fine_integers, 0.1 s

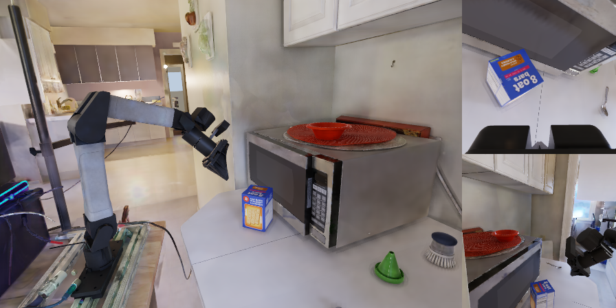R 369 153 224, 72 -7 -69, 32 -85 42, 0. Camera 295 -607 519, 12 95 -27, 99 -14 -5
36858,15345,22409,25647,6887,10712,0

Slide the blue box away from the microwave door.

37850,17913,20664,24276,8311,9791,0
